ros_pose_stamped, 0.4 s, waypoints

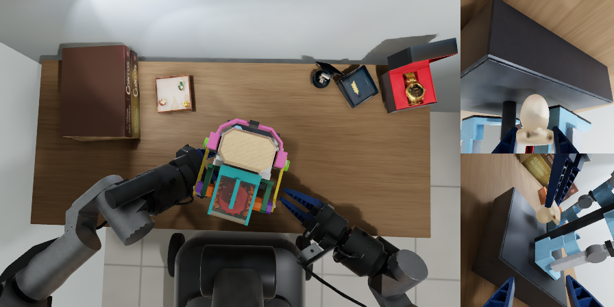R 239 -104 93, 56 79 -26, 53 -10 84, 39. L 329 53 88, 35 -61 -71, 87 50 0, 25. Camera 292 5 858, 6 4 -100, 1 -100 -4
right_pose: {position: {x: 0.2389, y: -0.1041, z: 0.0930}, orientation: {x: 0.426, y: 0.669, z: 0.608, w: 0.029}}
right_gripper: {position: 0.0391}
left_pose: {position: {x: 0.3288, y: 0.0527, z: 0.0875}, orientation: {x: 0.461, y: 0.802, z: -0.191, w: 0.328}}
left_gripper: {position: 0.0250}

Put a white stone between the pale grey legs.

right_gripper: {position: 0.0400}
left_pose: {position: {x: 0.3447, y: 0.0478, z: 0.0874}, orientation: {x: 0.462, y: 0.800, z: -0.193, w: 0.330}}
left_gripper: {position: 0.0149}
